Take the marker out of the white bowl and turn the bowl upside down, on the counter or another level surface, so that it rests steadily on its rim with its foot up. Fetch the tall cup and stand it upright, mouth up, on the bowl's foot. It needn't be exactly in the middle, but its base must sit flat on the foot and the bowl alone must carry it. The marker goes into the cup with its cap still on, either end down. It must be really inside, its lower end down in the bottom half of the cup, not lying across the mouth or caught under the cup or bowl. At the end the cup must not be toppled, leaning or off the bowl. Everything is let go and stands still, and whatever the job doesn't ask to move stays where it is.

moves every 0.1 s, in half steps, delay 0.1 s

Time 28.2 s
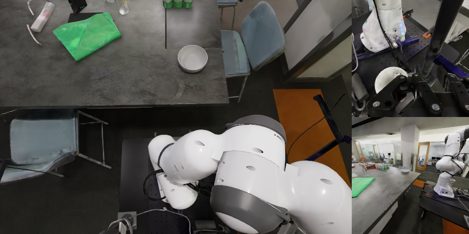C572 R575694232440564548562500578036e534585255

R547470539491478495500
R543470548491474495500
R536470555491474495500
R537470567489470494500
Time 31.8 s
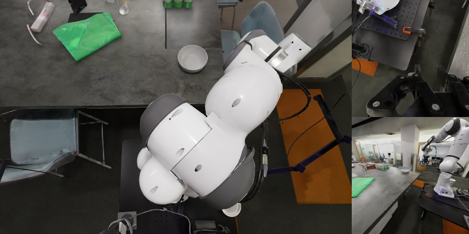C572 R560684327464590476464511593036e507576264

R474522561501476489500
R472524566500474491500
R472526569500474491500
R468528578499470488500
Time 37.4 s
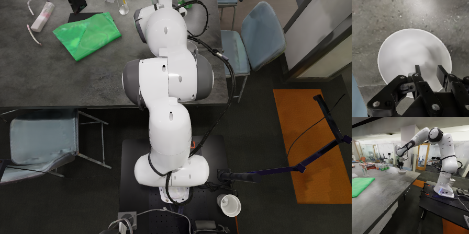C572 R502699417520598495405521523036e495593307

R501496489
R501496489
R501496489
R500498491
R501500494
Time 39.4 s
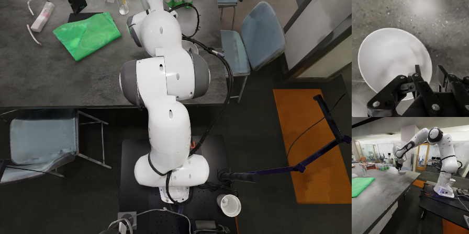C572 R492704417521598497403521510036e493594308

R496552520502492501500
R499546520502494501500
R501534519
R502532517
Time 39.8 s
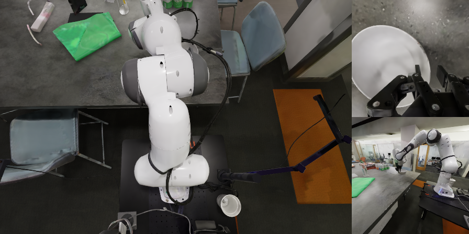C572 R491711418521598497402521508036e493597310

R505530516
R507532517
R507534517
R507532517
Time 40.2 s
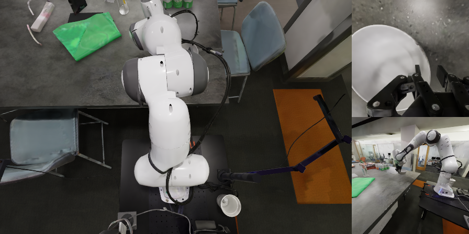C572 R491713418520598497402521508036e493598311

R505532516
R505526516
R505522516
R503518515
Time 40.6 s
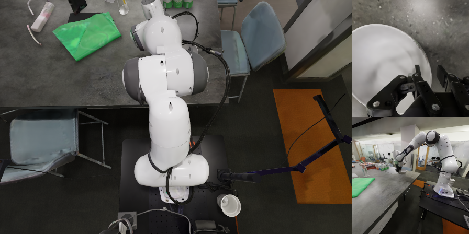C572 R492715418520598497402521507036e493599312

R503516515
R502514513503496499465
R502510510501498498465
R499504506500498500467
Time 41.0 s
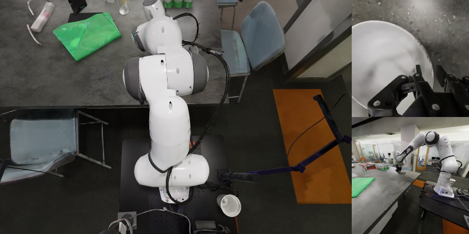C572 R493717419520598498402520507028e494599313

R497498505500498500477
R497496505500500500486
R496496503500500500493
R496500500499500502494
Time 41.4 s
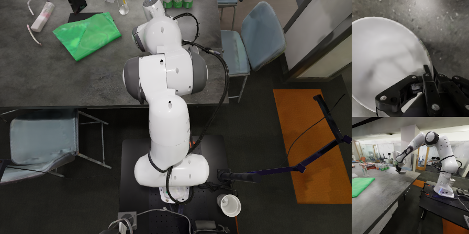C572 R493717420521598499402521506006e493600314

R495502497497500501494
R495502497
R495502497
R496502498
R496502498
R496502498
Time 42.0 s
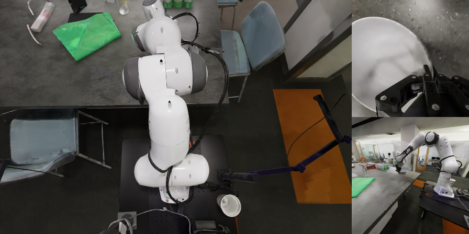C572 R493717420521598499402521505006e493600314

R496502498
R496502498
R496502498
R496502498
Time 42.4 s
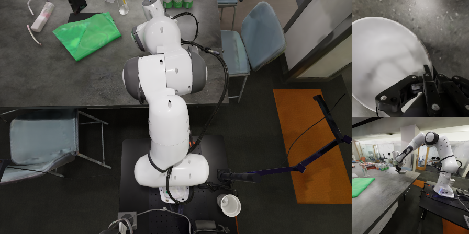C572 R493717420521598498402521506006e493600314

R496502498
R496502498
R497502496
R497502496
R497502496
R497502496
R497502496
R497502496
R497494496
R497488496
R498470495501502507494
R501450494501504514494
R506430489503506529494
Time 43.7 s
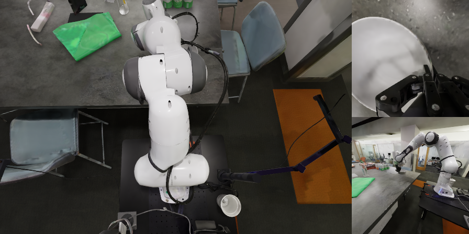C572 R491716420518598498402518507006e494599313

R514416487504506539494
R525406482506508544494
R535402478508508545494
R536402474510508546494
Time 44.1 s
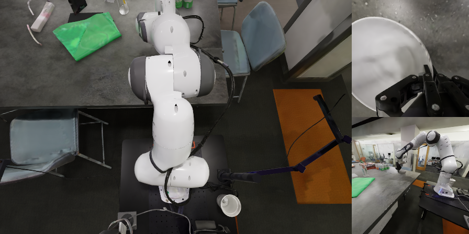C572 R489710420496600498401496511006e498597311

R533406472511508544494
R531412471512508545494
R529418470511508544494
R529422470512508545494
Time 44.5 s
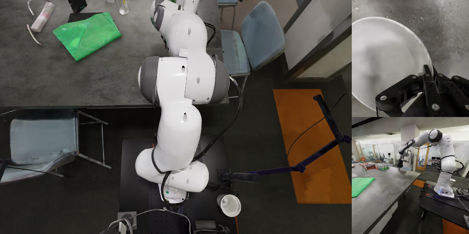C572 R491700419468595503407468515006e505593306

R529424470513508543494
R531428471513508543494
R530430469513508543494
R530432469513508543494
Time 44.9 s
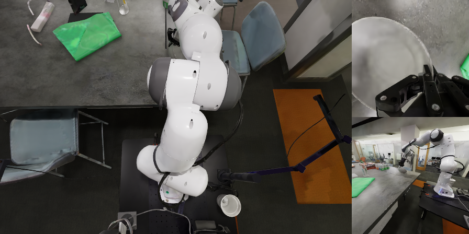C572 R492693418443582510420442517006e511591302

R532436469513510543494
R532440469513510543494
R529444470512510545494
R529450470512510545494
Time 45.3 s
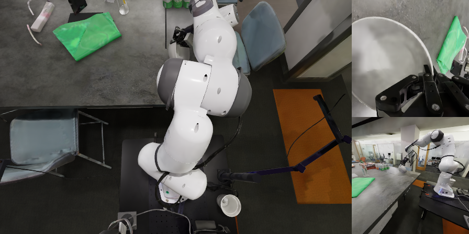C572 R494686416424562518440422515006e516591299

R530454473512510545494
R529462475514510546494
R530466477514508546494
R530470477516508547494
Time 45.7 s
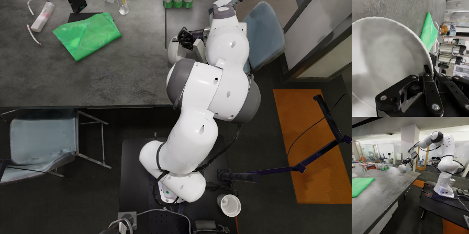C572 R497680414412539527463408511006e522592298

R530474477515508549494
R530480477515508549494
R530484477515508549494
R530492477517508550494
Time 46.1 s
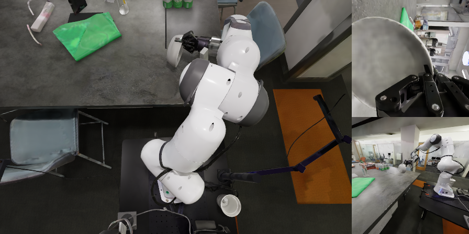C572 R500677412407512534488401504006e529597299

R531498476517506550494
R528506477517506545494
R526512477514504541494
R518516483510502528494
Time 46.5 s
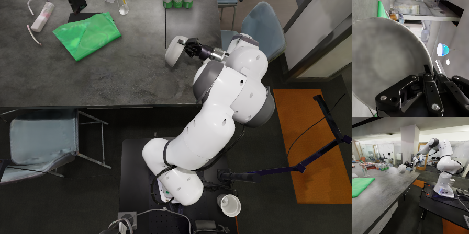C572 R504678410409486539512401494006e538604302

R512516486506498519494
R507516490502496508494
R506512492501494503494
R505504491500494500494
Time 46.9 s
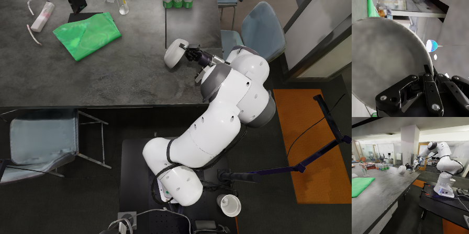C572 R505683410412475541522403489006e543611304

R506504489498494499494
R505506487496492498494
R506508485496492498494
R506512485497492496494
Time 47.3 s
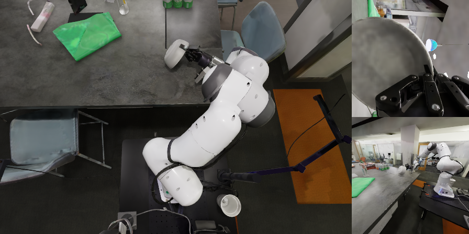C572 R506685410412475541523403489006e544613305

R507514483496492495494
R508514481496492495494
R506516480497492494494
R506518480495492493494
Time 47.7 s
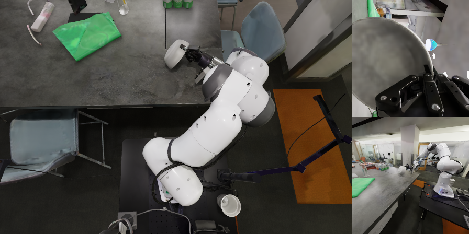C572 R506685410413474541523403488006e544614305

R506518480495492493494
R506518480495492493494
R506518480495492493494
R506518480495492493494
R506518480495492493494
R504518484494494494494
R504518488494496494494
R502518492493496496494
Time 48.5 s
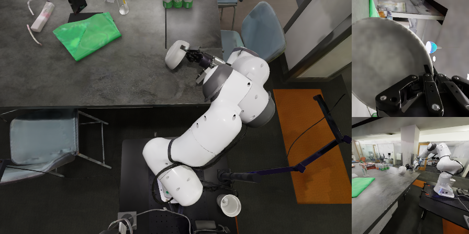C572 R507685409411475539522403488006e545614305

R501518494493498496494
R500518496493498496494
R497518496493500496494
R497518496495500497494
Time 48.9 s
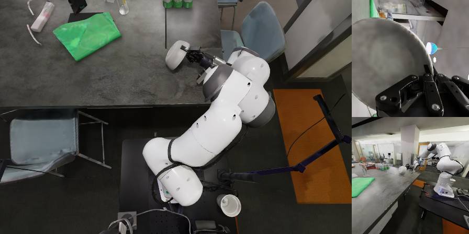C572 R507685408411475538522403489006e545614305

R497518496495500497494
R497518496495500497494
R497518496495500497494
R497518496495500497494
R497518496495500497494
R502524496493500496514
R504530497493500496500
R506534497494500494500
R504524505496502495494
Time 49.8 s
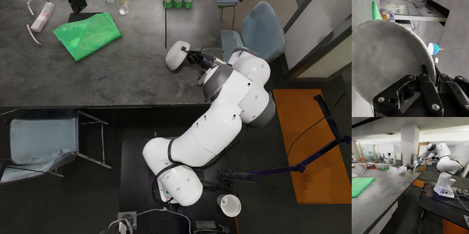C572 R508688407410477538521403491017e545614305

R497514510497502496491
R494510511498500495493
R496510512497500494500
R502512510496502491500
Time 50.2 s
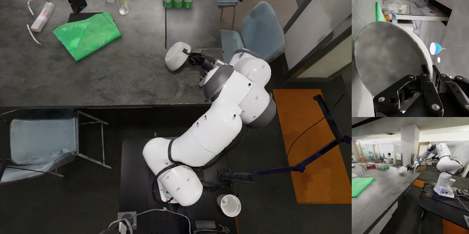C572 R509689406410479538520402492013e545615305

R503514506493502487500
R507518504491502482500
R514522499487502473500
R521528495484502462500
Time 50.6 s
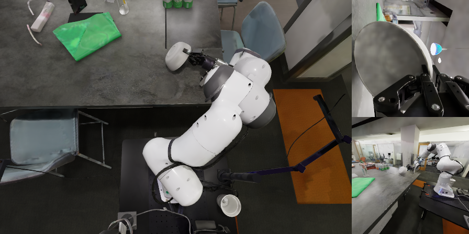C572 R510689406409480537519402492013e545614304

R523538494480504456506
R524546493479504450505
R517558493477506449519
R501550494480504453513
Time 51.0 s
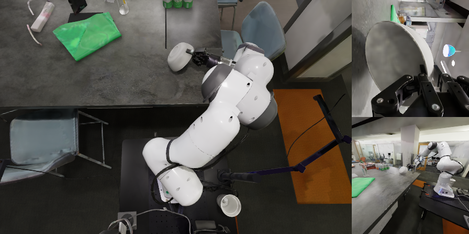C572 R515691405407497537502400499021e542609303

R494560494478504452527
R481538497483502459518
R479542498483502459530
R477542497484502462524
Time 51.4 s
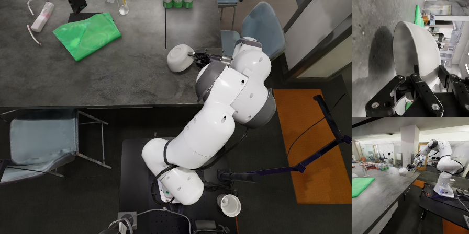C572 R517700405409519538482402508044e538605302

R477538497486502467529
R480534496488502471520
R482528495490502476519
R488524493492502480511
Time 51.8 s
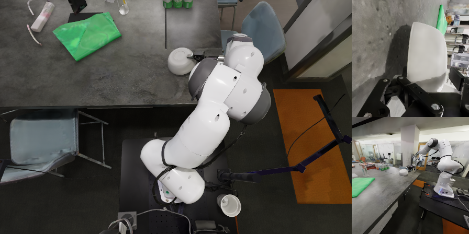C572 R517710405414538535465407515076e534603303

R496512491496502486510
R501502489498502492505
R511490488
R521492482
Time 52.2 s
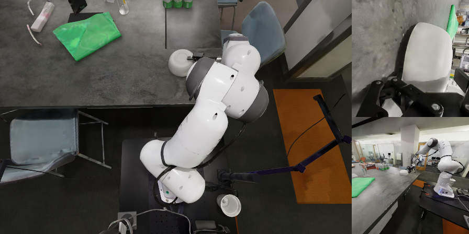C572 R519715404417544534459410517088e533603304

R526492480
R527490478
R518490483
R516488483
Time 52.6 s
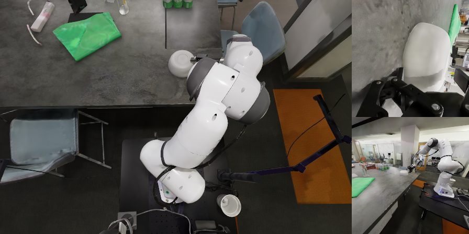C572 R524715402418546535458411518088e533602303

R509488487
R508486489
R506486489
R505482491
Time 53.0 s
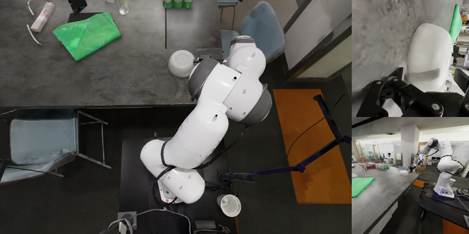C572 R528715400419547535457412519088e534602302

R504480493
R504478493
R497478496
R491478500
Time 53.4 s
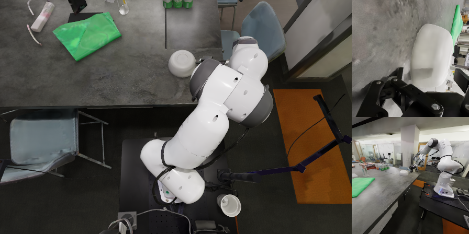C572 R531715398419547535456412519088e535602302

R486478501502500505500
R483478502502500505500
R485478503
R486480504
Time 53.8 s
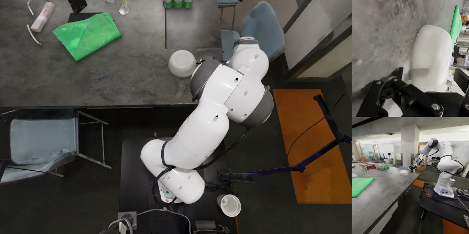C572 R530714398418547534457411519088e535602302

R490484506
R494488503
R497494501
hold
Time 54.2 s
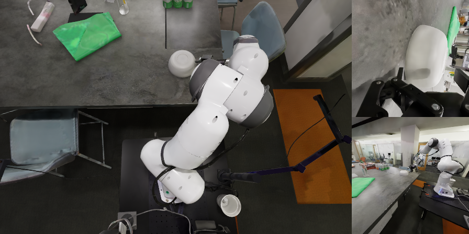C572 R529712399418546534458411518088e534601301

hold
hold
hold
hold
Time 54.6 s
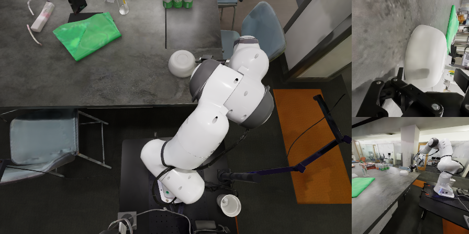C572 R529712398418545535459411519088e534601301

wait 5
R502486501
R503470499
R508428498
R510390494
R515358488
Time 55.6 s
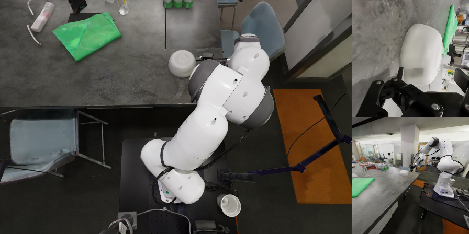C572 R530707399418545535458411517088e533599299

R517344482
R529358459495502497472
R538380436492504494472
R547420416490508493460
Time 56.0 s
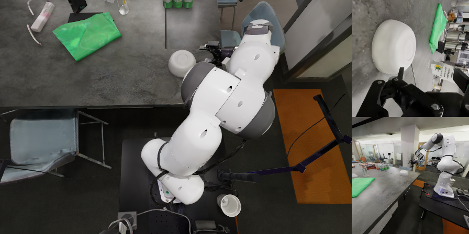C572 R534683397419545538459410516076e527590290

R550452406489510492460
R548472401489512492467
R532486422490508493476
R531486424490508493484
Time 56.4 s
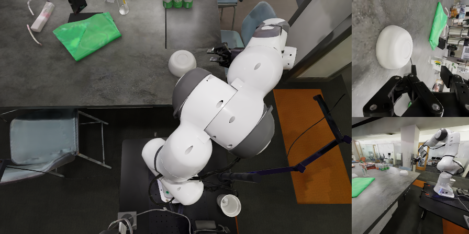C572 R541676387423548542456412520043e522584282

R535484421489508492493
R543482414489508492500
R537484427490508493500
R538480425490508493500
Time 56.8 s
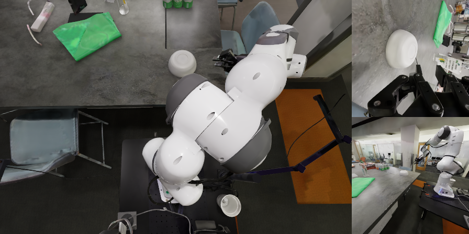C572 R547674377427552544455414525032e518581276

R538480420489508492500
R543478414489510492500
R534480427489508494500
R536480424489510494500
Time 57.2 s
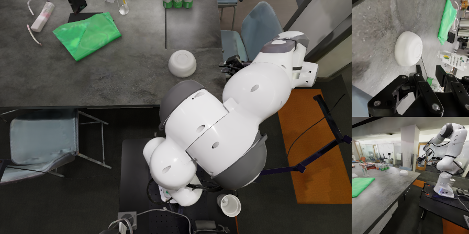C572 R553671367431556547453417529032e515579270

R538480420488510493500
R543480414488510493500
R536480428489508494500
R535480426489510494500
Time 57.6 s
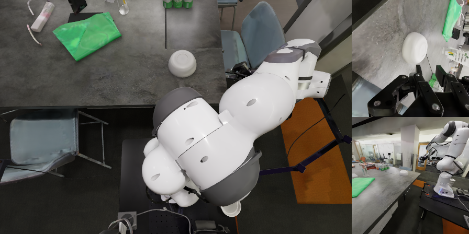C572 R559669357436559549452419534032e511577265

R538480420488510493500
R542480412486512493500
R534482427489510494500
R536480424489510494500
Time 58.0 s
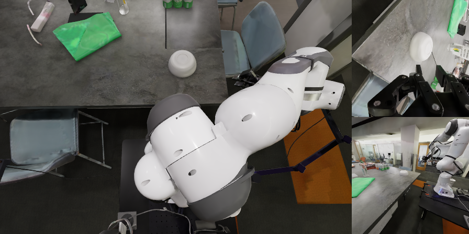C572 R565666347441563551451422539032e507576261

R535482421487510495500
R541482411487512495500
R534484427488510496500
R534484423488510496500
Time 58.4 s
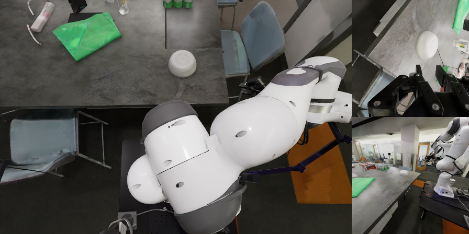C572 R570664337446566553451425544032e504576257

R534484418487510495500
R539484410485512494500
R533486425488510496500
R532486422488510496500
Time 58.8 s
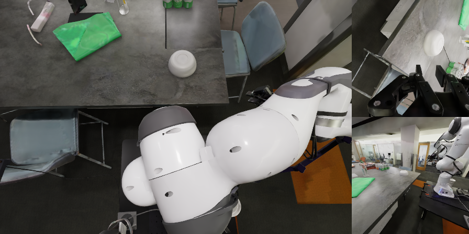C572 R576662325452569554452428550032e501575254

R533486416487512495500
R536488406485512494500
R530488423487510495500
R529488420488512496500
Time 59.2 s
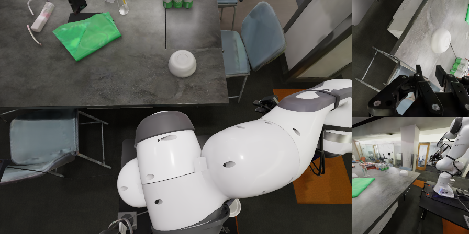C572 R580661315457572554452431554032e499575251

R529488416486512497500
R533490404486514497500
R527490419488512498500
R528490417488512498500
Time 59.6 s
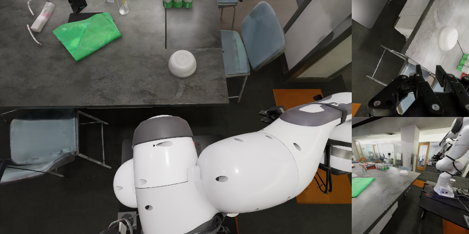C572 R585660303463576554454435560032e496575249

R528492413486512497500
R532494401484512496500
R528494417486510497500
R529494416486512497500
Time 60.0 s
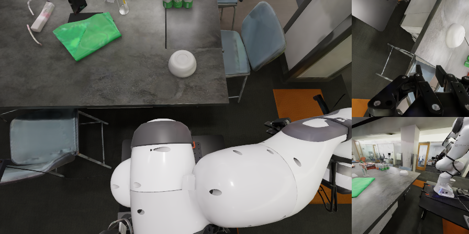C572 R588661293467578553456437565032e495576248

R529494411486512497500
R533496400484514496500
R532494415486512497500
R531496412484512496500
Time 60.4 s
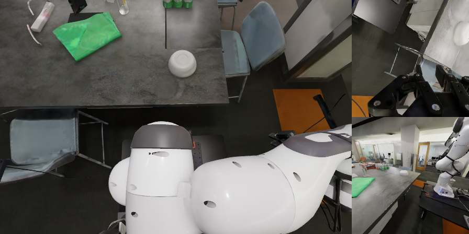C572 R590661282471580552460440569032e493576246

R531500408484512496500
R532502397482514495500
R531500412485512494500
R527504410485512494500
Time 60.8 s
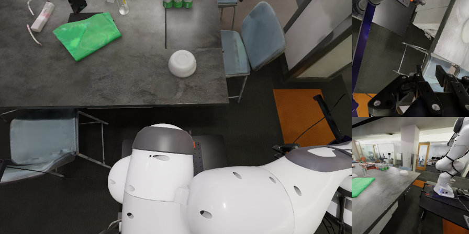C572 R592662268476583550464444575032e492576245

R526508405483512493500
R522512394483514493500
R520508411485510494500
R514514410485510494500
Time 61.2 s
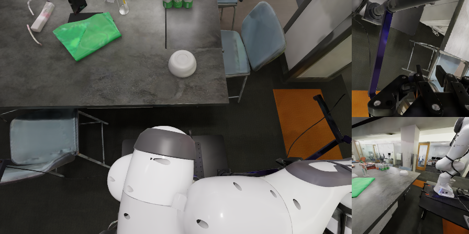C572 R593664258480585548468448579032e492576245

R506522408485510494500
R501530399483512493500
R501524417485510494500
R491528418485510494500
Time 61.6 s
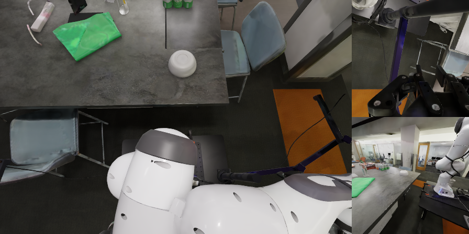C572 R593667247485588545472452583032e491576244

R485534417485510494500
R478542409483512493500
R483532425487510495500
R477536429487510495500
